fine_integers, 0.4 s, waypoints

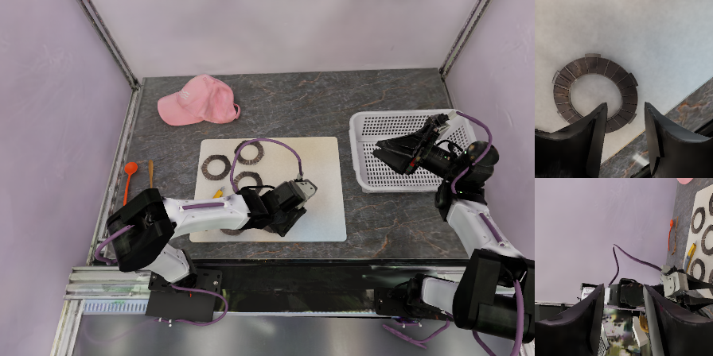R 297 -172 282, 49 87 4, 8 0 -100, 39. L 186 51 38, 37 -30 -88, -65 -76 -2, 36. Camera -133 5 945, 44 10 -89, 11 -99 -6
29720,-17187,28181,-15123,3392,-4635,3920,18600,5051,3812,27222,-10055,7030,3623

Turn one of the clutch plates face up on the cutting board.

29729,-17162,28206,-15119,3399,-4628,4034,18472,4711,1994,26884,-10313,6997,3638
